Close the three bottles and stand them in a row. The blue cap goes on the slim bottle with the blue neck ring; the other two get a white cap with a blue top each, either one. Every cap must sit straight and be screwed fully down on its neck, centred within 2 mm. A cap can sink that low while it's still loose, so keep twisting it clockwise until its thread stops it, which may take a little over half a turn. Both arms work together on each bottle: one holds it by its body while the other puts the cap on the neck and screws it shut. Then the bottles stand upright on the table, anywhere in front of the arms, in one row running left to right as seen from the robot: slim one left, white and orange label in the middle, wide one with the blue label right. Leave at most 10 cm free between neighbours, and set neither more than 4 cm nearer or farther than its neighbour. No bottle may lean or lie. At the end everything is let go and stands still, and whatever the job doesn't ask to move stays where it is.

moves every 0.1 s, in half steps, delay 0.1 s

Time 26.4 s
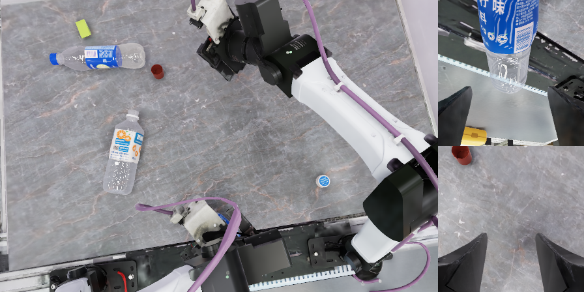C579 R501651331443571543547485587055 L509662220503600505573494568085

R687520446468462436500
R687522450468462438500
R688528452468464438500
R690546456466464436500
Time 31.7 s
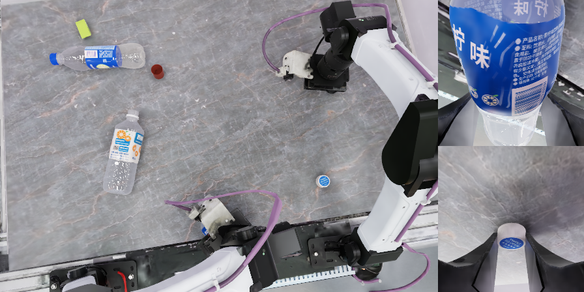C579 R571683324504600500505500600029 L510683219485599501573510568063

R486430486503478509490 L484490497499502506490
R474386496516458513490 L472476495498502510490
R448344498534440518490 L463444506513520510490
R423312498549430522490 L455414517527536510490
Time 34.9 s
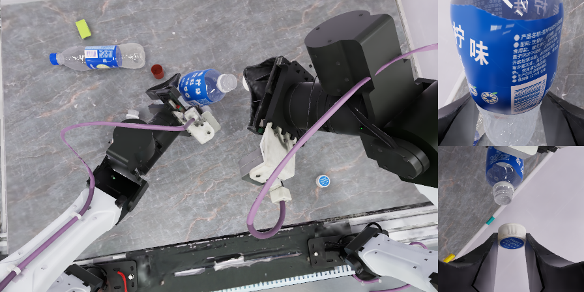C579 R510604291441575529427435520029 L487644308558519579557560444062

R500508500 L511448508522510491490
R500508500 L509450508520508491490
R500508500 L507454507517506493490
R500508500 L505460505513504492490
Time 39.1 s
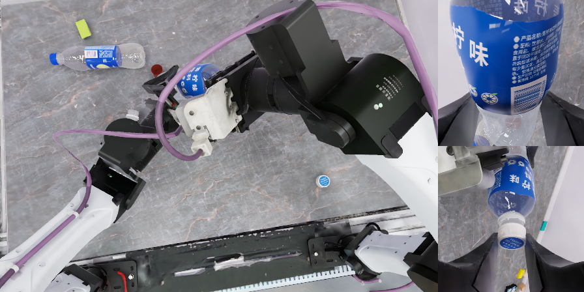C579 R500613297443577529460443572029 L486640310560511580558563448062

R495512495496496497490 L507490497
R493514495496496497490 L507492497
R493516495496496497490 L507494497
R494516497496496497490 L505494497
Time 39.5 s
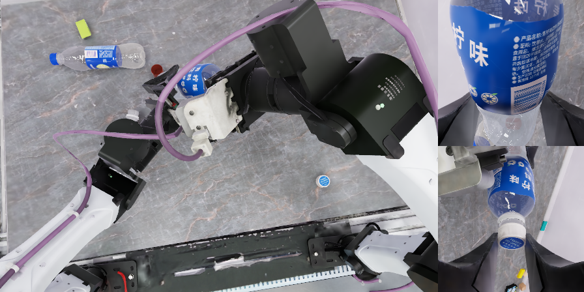C579 R501612296443577528460444572029 L486639310560511579558563448062

R494516497496496497490 L504494499
R492516497496494497490 L504494499
R492516497498494498490 L504494499
R492516497498494498490 L504494499
R492516497498494498490 L504494499
R492516497498494498490 L504494499
R492516497496494497490 L504494499
R492516497498494498490 L504494499
R492516497498494498490 L504494499
R495518493486508502490 L502494498
R496520489475520504490 L504494499
R496522487455544513490 L502494498
R494524485440562519490 L500494502
R492524487429574525490 L497494504
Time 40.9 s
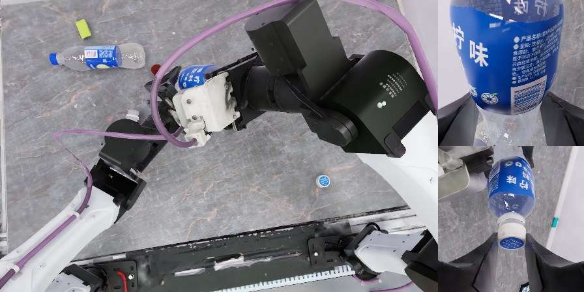C579 R501612296443577528472450582029 L487639309561510578557562447062

R491522490424582528490 L495496503
R491520492420586531490 L495496503
R489516494420588533490 L493496505
R488514496419588535490 L493496505
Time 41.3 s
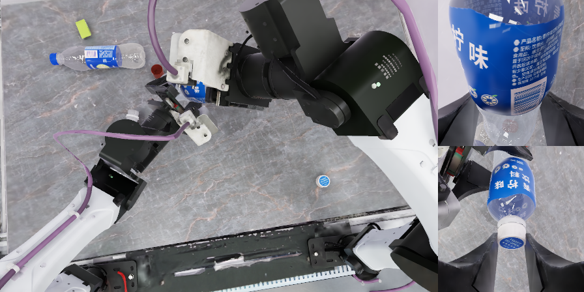C579 R501612297444578527514477596029 L488639309562510578557562446062

R486512498419590535490 L493496505
R484510501419590537490 L493498505
R481508505421590538490 L491498505
R481510507421590540490 L491498505
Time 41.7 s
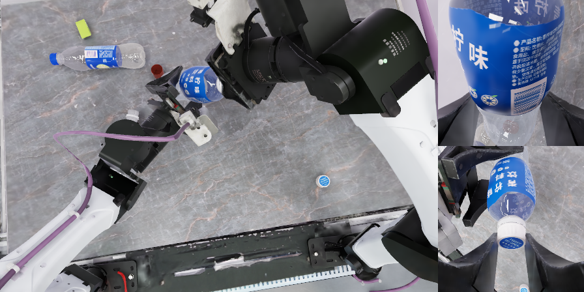C579 R502612298443578525560519578029 L488639309562510578557563447062

R483510507423590540490 L493500505
R487514506423590538490 L493500505
R489516504423590538490 L493498505
R489510504423592538490 L493494505
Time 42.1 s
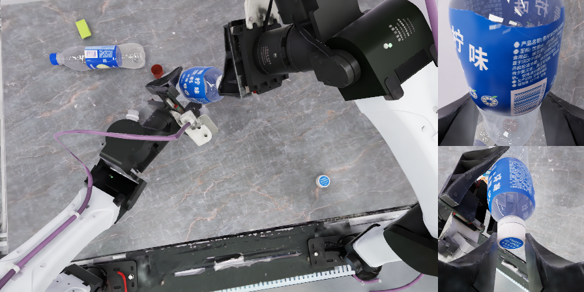C579 R502615298441578523579550535030 L488640309562512578556562446062

R491504507423596538490 L495490505
R492500511421600540490 L495486507505496497490
R496498513419602539490 L495486507505496497490
R502504511419604537490 L495486507505496497490
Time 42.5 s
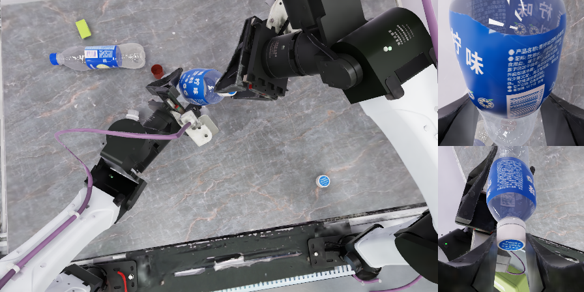C579 R503617297439576521574565480030 L488640309562512577556562445062

R511508506420604533490 L495486505504496499490
R513508508440582523490 L495486505504496499490
R514506512460558512490 L493486507504496499490
R514506516477536504490 L490488509504494499490
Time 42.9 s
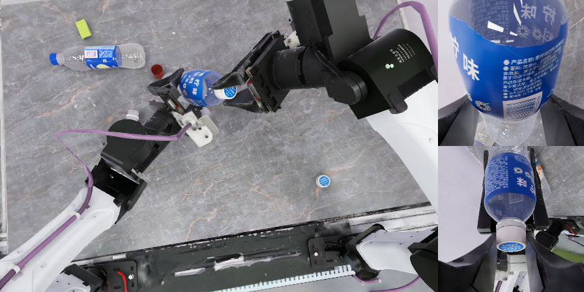C579 R502617295436574520552562441030 L488640308563512577556562445062

R517510517488524498490 L491492507
R526504512494518497490 L493494505
R535496508497514493490 L495496503
R540488503499510494490 L495498503
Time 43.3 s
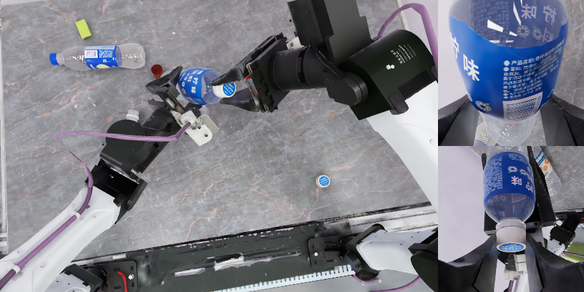C579 R501616295435573520545559433029 L488639309562510578557563447062

R547482498499510492490 L496500501
R545484497499508492490 L496502501
R543488497502508490490 L494506501
R539492496502508490490 L490512500
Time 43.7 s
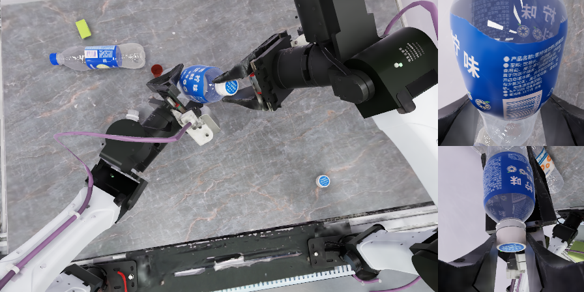C579 R502614295434572520544559432029 L489637309562508578557563448062

R537496496502508490490 L490514500
R537494496502508490490 L490514500
R537496496502508490490 L490514500
R535496498502508490490 L492514499
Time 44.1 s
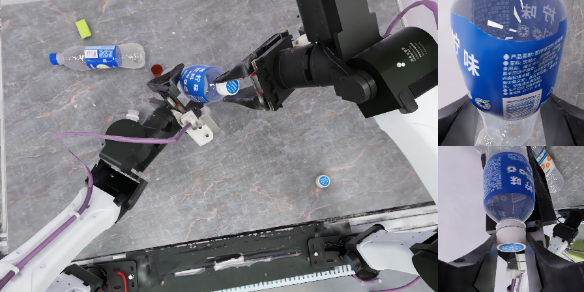C579 R503614295434572520543559432029 L489636309563507577557564448061

R530498501504506490490 L490518500493498503490
R524502504504506490490 L488524502493496503490
R519506507504504490490 L485528506491494505490
R515506507503504492490 L483528505491494505490
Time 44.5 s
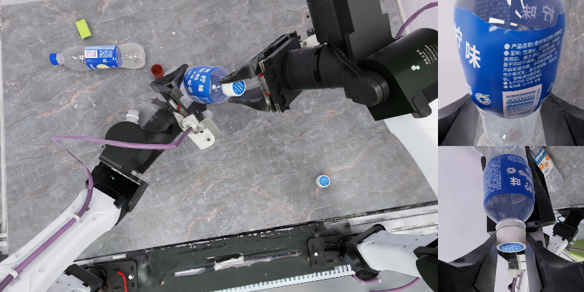C579 R505613294435573521543558431029 L491635308565506576556564447061

R513506506503502492490 L483528505491494503490
R512504504503502494490 L483528505491492503490
R510504504 L483528505491494503490
R506504501 L483528505491492503490
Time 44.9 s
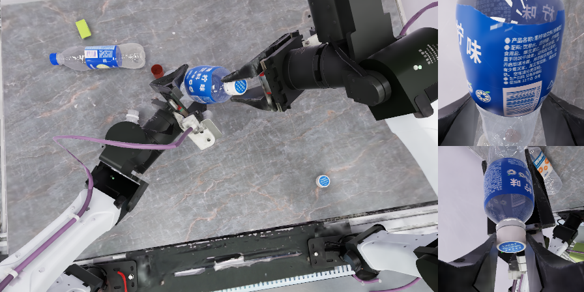C579 R506613295436574522543558431029 L491635308565506576556564447062

R504502499 L483526505491492503490
R503502496 L485526506493494503490
R503502496 L485526506493494503490
R503500496 L485524506493494503490
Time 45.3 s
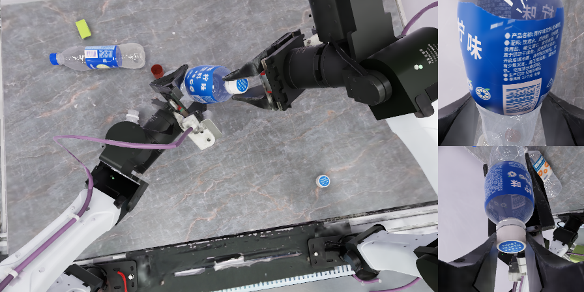C579 R506613296438574524543558430029 L491635308565506576556564447062

R501500494 L485524506493494503490
R499500492 L485524506493494503490
R499500492 L485524506493494503490
R497498491 L485524506493494503490
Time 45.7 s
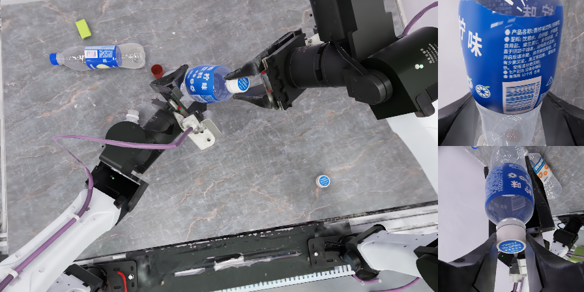C579 R507613296438575524542558430029 L491635308565506576556564447062

R497500491 L485524506493494503490
R497498491 L485524506493494503490
R497498491 L485524506493494503490
R497498491 L485524506493494503490
R493494495500494502527 L485524506493494503490
R488488498500494502527 L485524506493494503490
R500482486494494499525 L485524506493494503490
R495474469489486504500 L498524498496500501490
R502466439498462502500 L518526515489502480490
